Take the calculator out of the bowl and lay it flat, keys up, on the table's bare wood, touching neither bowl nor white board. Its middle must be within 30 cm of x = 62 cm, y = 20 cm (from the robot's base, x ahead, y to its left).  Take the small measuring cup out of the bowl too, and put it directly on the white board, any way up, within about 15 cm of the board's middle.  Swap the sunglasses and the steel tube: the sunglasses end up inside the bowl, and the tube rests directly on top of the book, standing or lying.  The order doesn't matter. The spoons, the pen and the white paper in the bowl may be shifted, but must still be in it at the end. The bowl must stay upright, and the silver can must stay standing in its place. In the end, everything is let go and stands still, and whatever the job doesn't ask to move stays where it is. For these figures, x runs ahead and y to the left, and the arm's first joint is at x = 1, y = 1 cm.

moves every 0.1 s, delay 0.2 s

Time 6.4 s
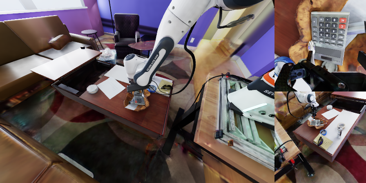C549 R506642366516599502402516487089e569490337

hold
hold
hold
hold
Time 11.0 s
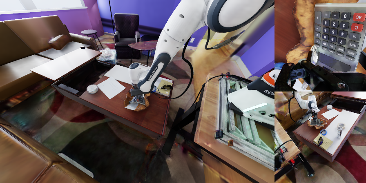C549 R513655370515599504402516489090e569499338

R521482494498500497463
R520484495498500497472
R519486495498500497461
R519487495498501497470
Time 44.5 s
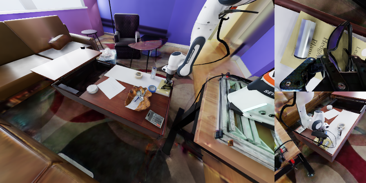C549 R591656410514599500493501400035e607488378

R497512505
R497510505
R497508505
R497508504
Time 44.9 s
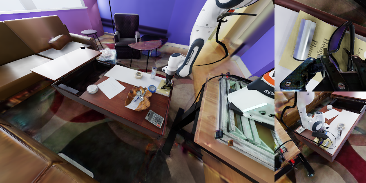C549 R591658410514599500493501400035e607491378

R498507503
R499505502
R499503501
hold
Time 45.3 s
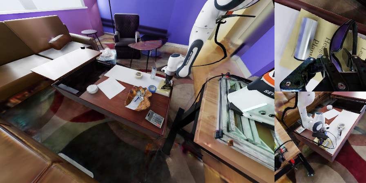C549 R591660411514599500493501400035e607492378

hold
hold
hold
hold
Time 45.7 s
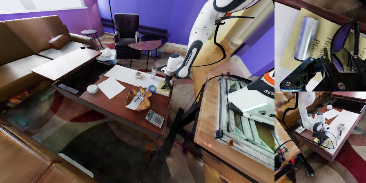C549 R590660411514599500493501400035e606493378

hold
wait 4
R501499499500500500464
R501499499500500500464
R501499499500500500468
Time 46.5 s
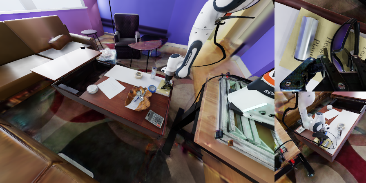C549 R590660411514599500493501400032e606493378

R501499499500500500477
R501499499500500500486
R501499499500500500495
hold
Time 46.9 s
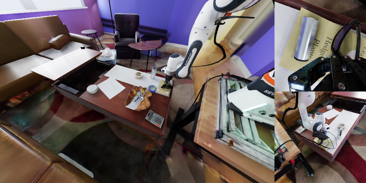C549 R590660411514599500492501400002e606493378

hold
hold
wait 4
R500485500
R499471500
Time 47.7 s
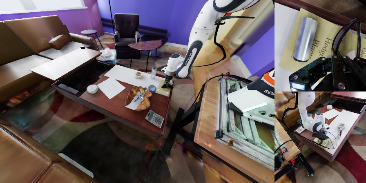C549 R591660411514599500492501400001e606492378

R495457497
R490447493
R488452489
R489461486
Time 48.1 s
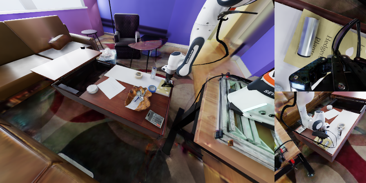C549 R589652412513599502492503400001e606486377

R495476487498500498499
R500488490498501497499
R502495493498501497499
R503499496498501497499
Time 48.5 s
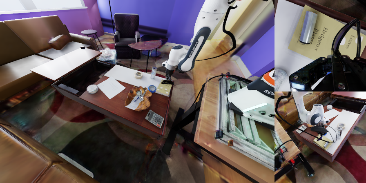C549 R586643409512599502494503400001e606477374

R502499498499501498499
hold
hold
hold
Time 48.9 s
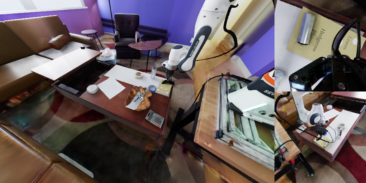C549 R586643408513599501494502400001e606476374

hold
hold
hold
hold
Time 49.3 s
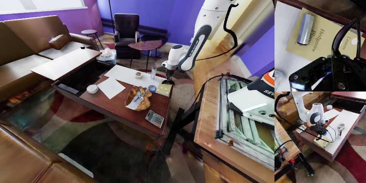C549 R586642408514599501493502400001e606475374

hold
hold
hold
hold
hold
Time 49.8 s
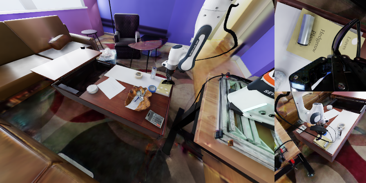C549 R586642408514599501492502400001e606475374

hold
R488501493501504500499
R476500487501507500499
R465500480502511500499
R459499476503513500499
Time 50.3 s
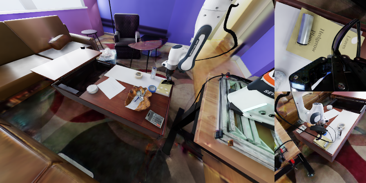C549 R584642407513599500490502401001e605475373

R457499474504514499499
R469499482504510499499
R471498484504510498499
R472497486504512498499
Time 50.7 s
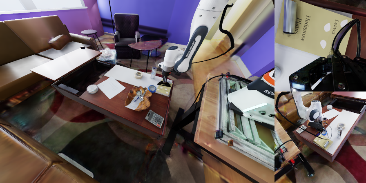C549 R571642399512599500478503403001e598476369

R468496485505514499499
R474497489504511499499
R472497487504511498499
R470497486505512498499
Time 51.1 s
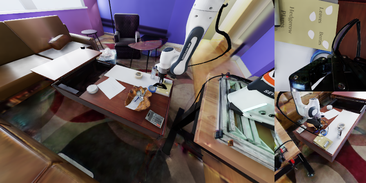C549 R562642393511599501466505406001e591476363

R465497484505514498499
R472497488504510498499
R471497487505511498499
R469498486505512499499
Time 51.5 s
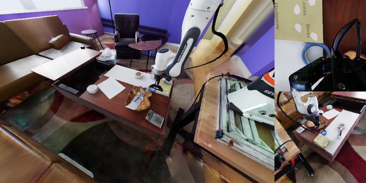C549 R552641387512599502456507411001e585476357

R465498484505514499499
R472499488504511499499
R470499487504511499499
R468500486505512499499
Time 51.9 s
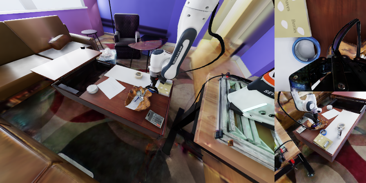C549 R542640380512599503445509417001e580476351

R464501484505513499499
R471502487505510498499
R469504486505511499499
R467505486505512499499
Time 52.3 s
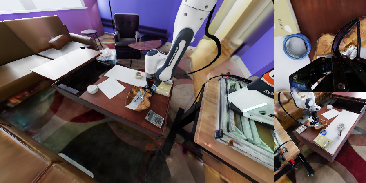C549 R532639374513599504436511424001e576476344

R462506484505514499499
R469507489504511499499
R467508487505511499499
R465509486505512499499
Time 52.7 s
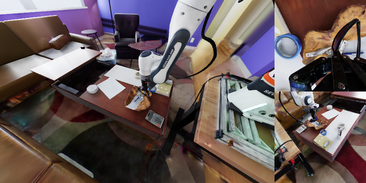C549 R523638368513599505427513433001e573477338

R460510484505514500499
R468510488505511500499
R470520488505509500499
R471530490504509499499
